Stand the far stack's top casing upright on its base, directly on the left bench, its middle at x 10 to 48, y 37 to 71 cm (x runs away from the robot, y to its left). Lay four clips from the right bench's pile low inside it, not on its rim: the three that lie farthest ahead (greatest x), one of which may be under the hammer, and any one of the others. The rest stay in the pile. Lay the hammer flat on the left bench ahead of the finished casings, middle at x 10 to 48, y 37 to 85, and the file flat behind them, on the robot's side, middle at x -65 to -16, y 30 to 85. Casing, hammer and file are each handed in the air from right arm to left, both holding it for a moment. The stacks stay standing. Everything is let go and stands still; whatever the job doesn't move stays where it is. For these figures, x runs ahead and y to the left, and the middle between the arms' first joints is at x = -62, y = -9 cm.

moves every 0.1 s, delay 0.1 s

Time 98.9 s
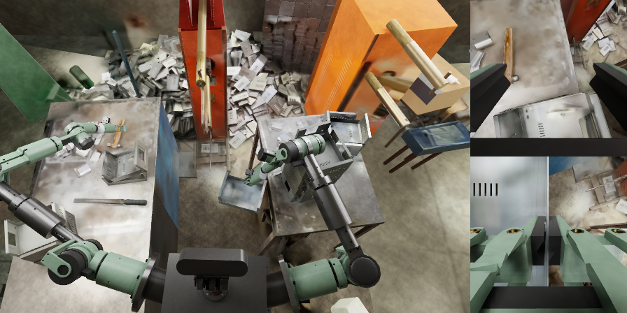C561 R515837404462592512528499596003e562687369 L353789457513581557599491491075e312690344

L506485496e496497493
L503494498e498499497
hold
hold
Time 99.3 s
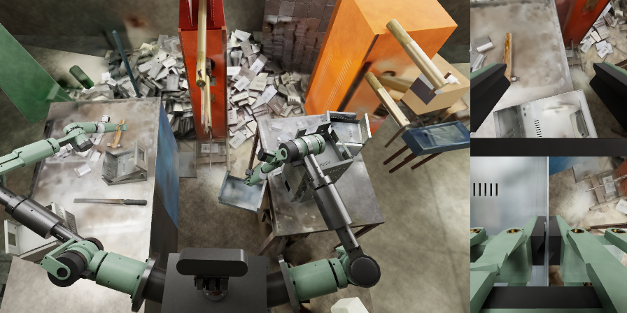C561 R515837404462592512528499596003e562687369 L355784455513580559599491491075e310688342

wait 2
L504500500e502499502
L515501500498501502500e508496509
L530503498496502504500e518492520
L546506496495502506500e528490529
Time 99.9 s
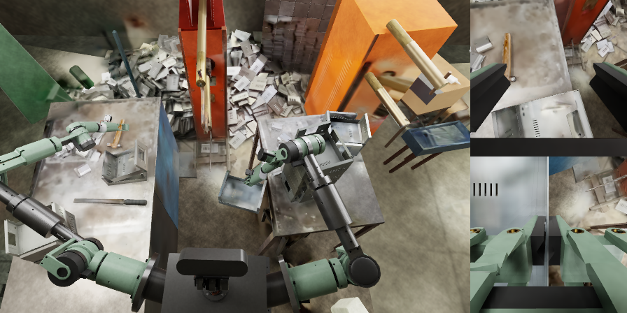C561 R515837404462592512528499596003e562687369 L360784455511581558599493490075e313687345

L560511492495503508500e538490536
L574515487495504509500e548493542
L582520480495505509500e557497545
L591525471495506509500e564504545
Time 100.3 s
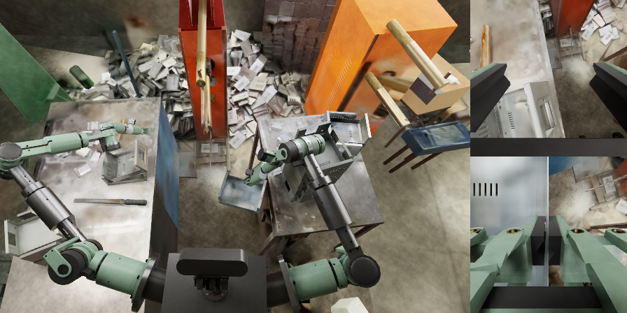C561 R515837404462592512528499596003e562687369 L386789450504586552599502488075e331684359

L597528462496506508500e571512544
L601531452498506506500e576520540
L602531442499506504500e579526534
L599530433499506502500e579532526
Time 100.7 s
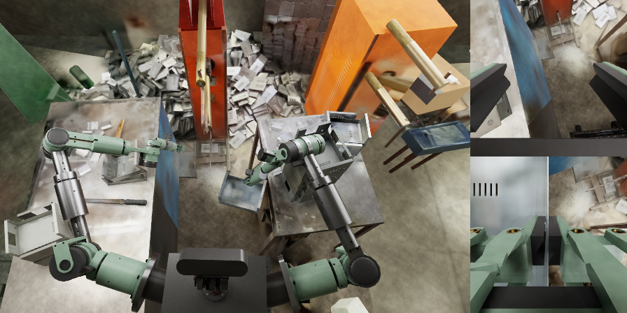C561 R515837404462592512528499596003e562687369 L426800432499588548598511481075e360690375

L594527427499506499500e575536518
L586523425499506496500e569537510
L575517426499505495500e562536504
L562512431499504495500e554533499
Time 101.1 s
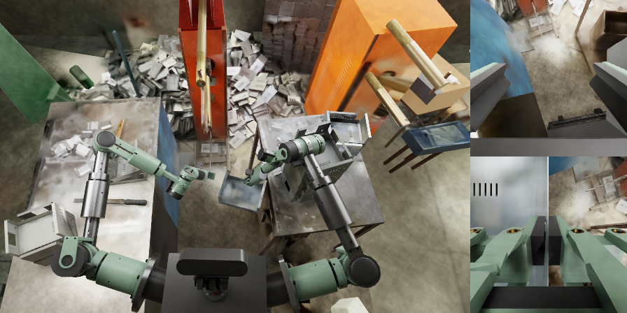C561 R515837404462592512528499596003e562687369 L462810401505588547597508475075e390703381

L550508440498503494500e544528496
L535505455498502495500e531521495
L520502473499502497500e518512497
L508501490e507505498
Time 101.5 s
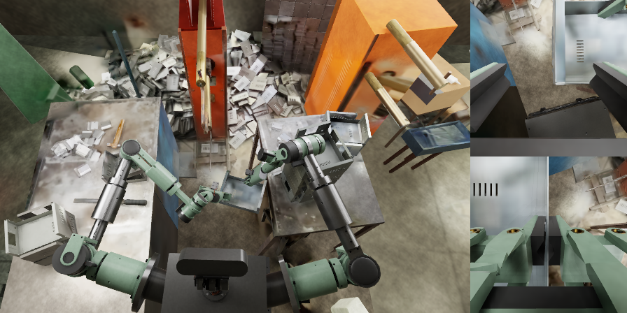C561 R515837404462592512528499596003e562687369 L480813378513589545596500472075e406714380

L501500498
hold
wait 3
L503511507e502507500
L508531520e502520499
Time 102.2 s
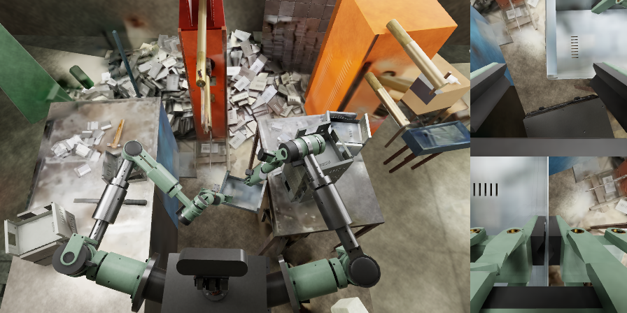C561 R515837404462592512528499596003e562687369 L482813377514589544596499471075e408715379

L507536522e501523499
L503520510e501513499
L501505502
hold
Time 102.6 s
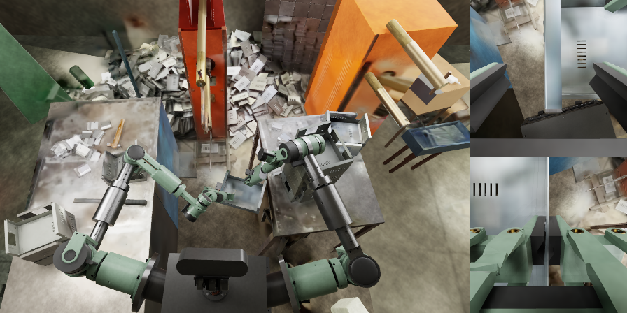C561 R515837404462592512528499596003e562687369 L483824383514589544596499472075e407722379

hold
hold
L500500499500500501460
L500500500500500501460
L500500500500500500460
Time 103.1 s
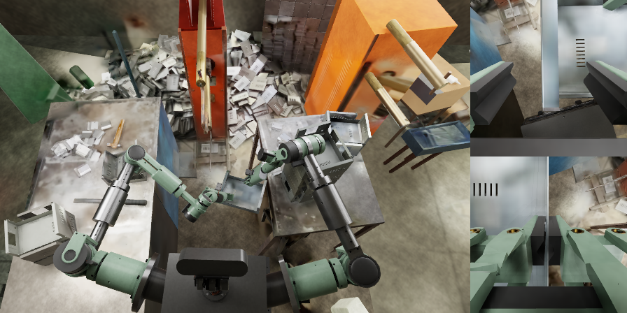C561 R515837404462592512528499596003e562687369 L484824383514589544596500471056e408722379

L500500500500500500460
L500500500500500500474
L500500500500500500488
L500500500500500500489
